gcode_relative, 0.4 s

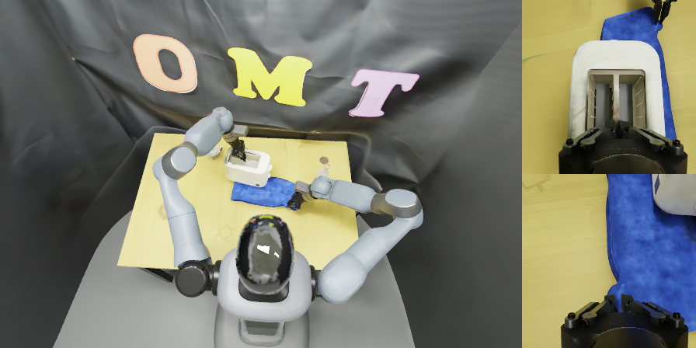R 436 -101 46, 7 43 -90, 99 -16 0, 9. L 608 124 191, -7 -29 -96, -98 22 1, 5. Camera -131 -2 1404, 48 3 -88, 5 -100 0

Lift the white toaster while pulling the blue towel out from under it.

T1 G91 G1 X-43.4 Y-30.0 Z1.0 A-0.2 B-0.1 C1.4 S0.0
T2 G91 G1 X0.0 Y0.0 Z0.0 A0.0 B0.0 C0.0 S0.0
